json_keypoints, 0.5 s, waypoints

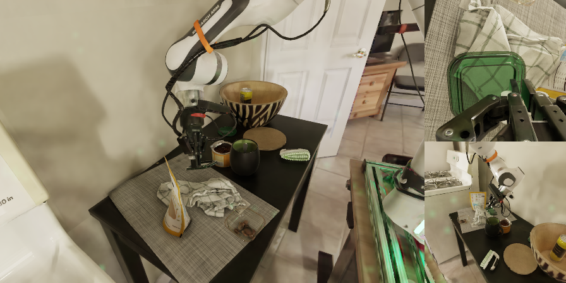R 579 95 109, -29 48 -82, 14 87 46, 11. Camera 282 573 542, 38 -76 -54, -91 -42 -4
{"arm": {"points": [614.7, 37.2, 208.2, 577.2, 81.8, 102.1, 581.5, 109.0, 116.6]}}

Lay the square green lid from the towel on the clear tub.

{"arm": {"points": [547.6, 88.7, 264.0, 522.5, 125.1, 152.0, 526.0, 143.6, 159.1]}}
